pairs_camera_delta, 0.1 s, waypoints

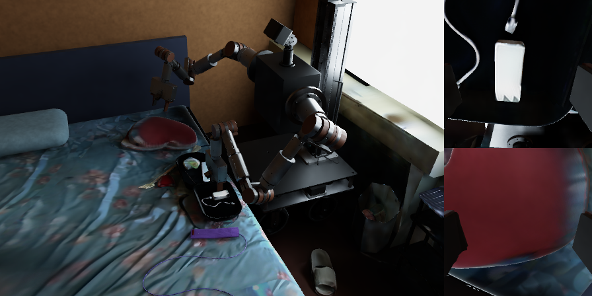R -342 -231 2259, -25 86 45, -83 -43 37, 72. L -26 160 1879, 0 82 57, -40 -52 75, 72. Camera 1290, 0 -83 -56

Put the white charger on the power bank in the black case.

L: position x=+6 y=+10 z=+4 rotation rx=+0.3 ry=+0.3 rz=+0.2
